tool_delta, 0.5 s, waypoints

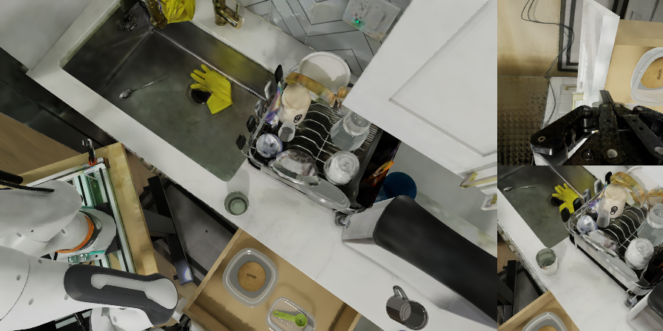R -169 949 -256, 29 95 -9, 49 -7 87, 0. Camera 1171, 0 97 23, 100 0 0

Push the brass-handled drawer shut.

R532467537488507513500
